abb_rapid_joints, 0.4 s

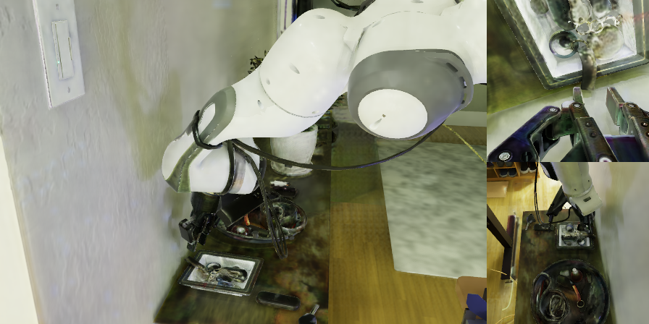R joints 0 65 -33 -84 61 151 -39, 671 -353 85, 28 -13 -95, 41 91 0, 29. Camera 405 508 622, 17 -92 -36, -98 -18 0
MoveAbsJ [0.3,64.8,-32.7,-84.2,60.6,150.9,-39.2], vmax, fine, tool0;
g_MoveTo 28.8;

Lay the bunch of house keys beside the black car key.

MoveAbsJ [0.0,64.9,-32.5,-83.8,60.5,150.7,-39.4], vmax, fine, tool0;
g_MoveTo 29.2;
